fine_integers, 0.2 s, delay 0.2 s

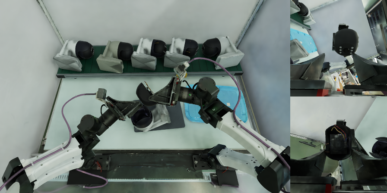R 175 -9 344, 24 97 1, 40 -9 -91, 73. L 168 57 310, 61 -73 29, -38 5 92, 86. Camera -175 8 951, 51 2 -86, 1 -100 -2
17479,-879,34448,-15828,-1473,-5240,7335,16773,5702,31007,12859,2849,8187,8563

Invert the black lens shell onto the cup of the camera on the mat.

17598,-843,34334,-15875,-1469,-5209,3286,16405,5538,32648,12407,2652,8154,8636
